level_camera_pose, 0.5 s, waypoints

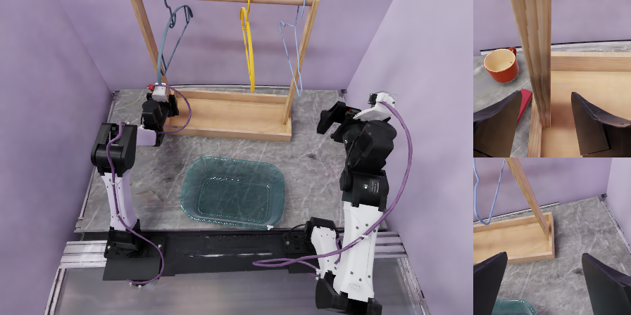R 286 547 456, 8 11 99, 97 22 -10, 87. L -289 831 777, 8 10 99, 100 0 -8, 59. Camera 940, 0 86 51, 100 -1 0
R572637364508511599597522490087 L428708444508510599600500492059

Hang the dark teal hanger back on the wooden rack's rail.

L428708444508510599600500492001
